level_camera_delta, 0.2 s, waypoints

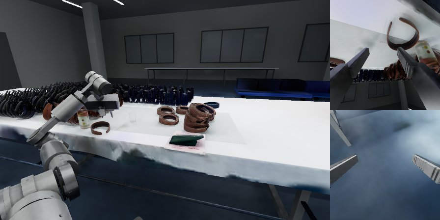R 694 708 56, 56 66 50, 69 -3 -73, 92. L -333 304 835, -12 76 63, -99 -4 -15, 47. Base. Head 47 19. Camera 437, -1 31 95, 100 2 0

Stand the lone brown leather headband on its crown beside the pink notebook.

R500500500 L500500500500500500499 B503500495 E499500
